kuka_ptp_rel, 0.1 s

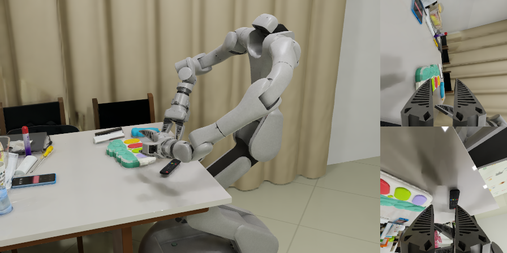R joints -67 -60 -32 -139 -94 60 29, 432 -41 85, 45 47 -76, -70 71 3, 68. L joints 16 53 107 -75 -134 29 -41, 563 10 137, 31 -93 -18, -10 -22 97, 74. Camera 969 1680 827, -33 -88 -34, -94 35 0

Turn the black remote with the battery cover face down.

R: PTP_REL {A1 0.77, A2 0.05, A3 -1.68, A4 -0.42, A5 -0.03, A6 -0.23, A7 0.67}
R: GRIP(67.5)
L: GRIP(74.8)
